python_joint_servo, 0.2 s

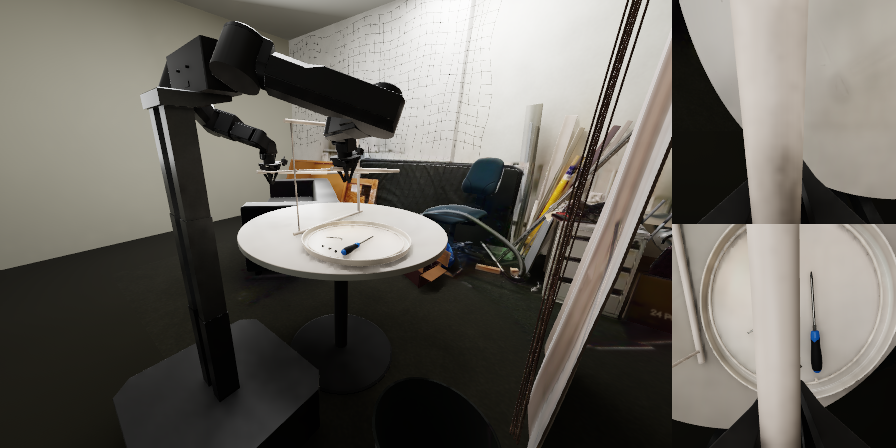R joints -62 47 85 -117 -82 -68 63, 389 -219 262, 17 2 -99, 1 -100 -2, 18. L joints 64 -50 -95 112 96 64 -53, 363 251 208, 4 3 -100, 1 -100 -3, 17. Camera -384 -854 409, 71 63 -31, 67 -75 0
right.servo_j([-1.081, 0.816, 1.479, -2.037, -1.437, -1.195, 1.103])
right.gripper.move(0.018)
left.servo_j([1.119, -0.872, -1.663, 1.960, 1.671, 1.113, -0.921])
left.gripper.move(0.017)

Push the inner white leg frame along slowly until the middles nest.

right.servo_j([-1.028, 0.820, 1.487, -1.999, -1.459, -1.174, 1.071])
right.gripper.move(0.017)
left.servo_j([1.098, -0.858, -1.665, 1.941, 1.668, 1.110, -0.916])
